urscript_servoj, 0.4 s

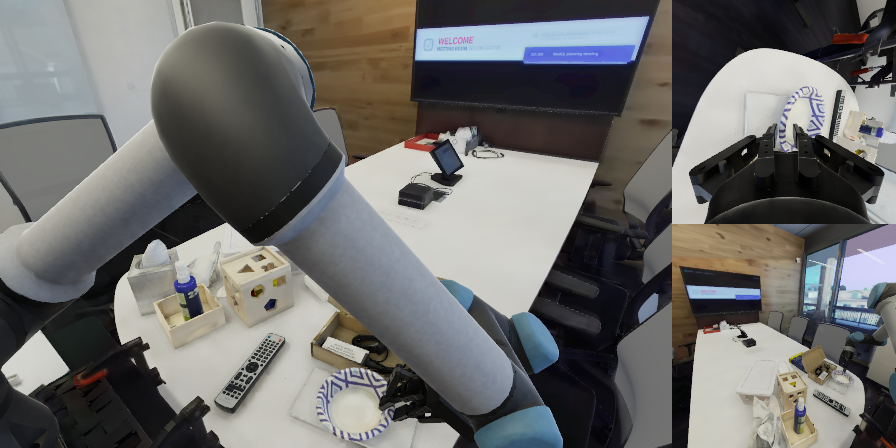R joints -232 -34 84 -101 -80 102, 464 -306 56, -25 60 -76, -28 71 65, 25. Camera 84 -487 650, 69 56 -46, 62 -78 -2
servoj([-4.0473, -0.5924, 1.4696, -1.7597, -1.3945, 1.7881])
rq_move(179)

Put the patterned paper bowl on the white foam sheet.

servoj([-4.0549, -0.7343, 1.4246, -1.5782, -1.3997, 1.7813])
rq_move(18)
